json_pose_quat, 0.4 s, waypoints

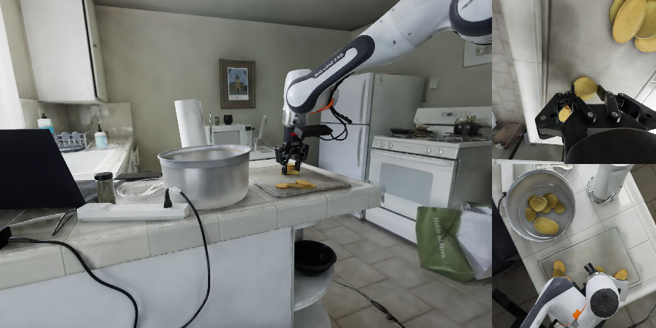R 716 -70 22, 10 -2 -99, 28 96 1, 57. Camera 219 692 243, 67 -71 -21, -73 -68 -3
{"arm": {"position": [0.716, -0.070, 0.022], "rotation": [0.051, 0.141, 0.989, -0.003], "gripper": 0.057}}

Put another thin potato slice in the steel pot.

{"arm": {"position": [0.734, 0.037, 0.135], "rotation": [0.081, 0.075, 0.994, 0.016], "gripper": 0.047}}
